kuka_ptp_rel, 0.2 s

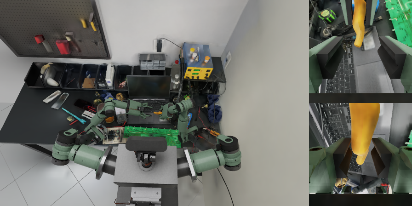R joints 140 -111 -87 -114 0 135 119, 384 -77 149, 33 29 -90, -94 9 -32, 25. L joints 49 93 -61 -116 -44 88 27, 381 3 169, 14 -77 -62, -95 8 -31, 44. Camera -185 -22 1294, 50 0 -87, 3 -100 2

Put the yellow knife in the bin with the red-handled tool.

R: PTP_REL {A1 0.05, A2 0.12, A3 -0.10, A4 0.02, A5 0.22, A6 0.02, A7 0.21}
R: GRIP(0.0)
L: GRIP(46.2)
